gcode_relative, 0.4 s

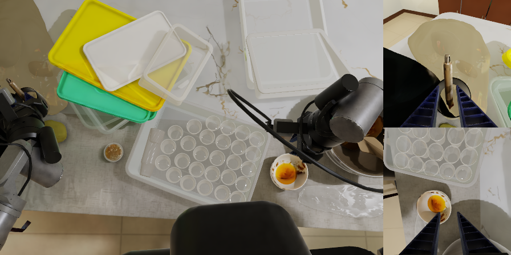R 293 -251 137, -6 28 -96, 98 -18 -11, 32. L 493 468 111, 78 37 -49, 43 -90 -1, 32. Camera 140 23 1068, 23 -2 -97, -8 -100 0

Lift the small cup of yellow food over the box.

T1 G91 G1 X0.0 Y0.0 Z0.0 A0.0 B0.0 C0.0 S32.1
T2 G91 G1 X-60.7 Y-48.2 Z2.9 A-0.4 B-2.2 C-10.3 S65.5
